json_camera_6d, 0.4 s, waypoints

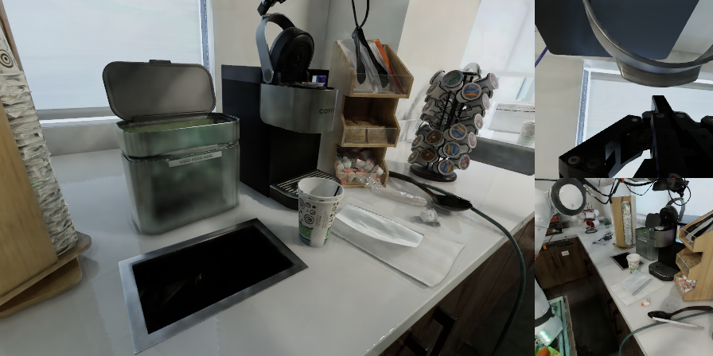R -11 -408 623, -54 38 75, -72 26 -65, 1. Camera 340, 5 -91 -41
{"arm": {"position": [-0.011, -0.408, 0.623], "rotation": [0.439, 0.889, -0.133, -0.716, 0.257, -0.649], "gripper": 0.001}}

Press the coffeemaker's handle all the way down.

{"arm": {"position": [-0.015, -0.400, 0.635], "rotation": [0.443, 0.885, -0.145, -0.723, 0.257, -0.642], "gripper": 0.000}}
